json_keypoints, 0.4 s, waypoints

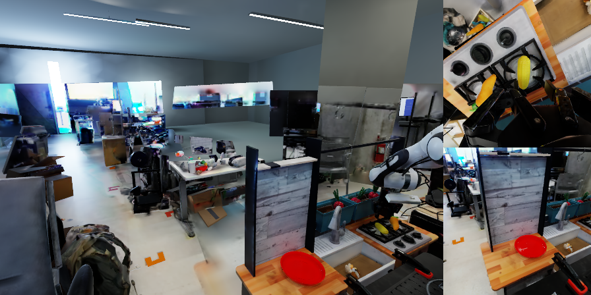R 603 -472 226, 10 -5 -99, 49 87 0, 53. Camera 12 705 841, 89 -38 -23, -39 -92 0
{"arm": {"points": [590.9, -465.9, 345.3, 585.2, -504.0, 225.9, 620.8, -440.4, 226.2]}}

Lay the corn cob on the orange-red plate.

{"arm": {"points": [585.2, -468.2, 343.1, 578.6, -506.3, 223.9, 612.9, -442.5, 223.6]}}
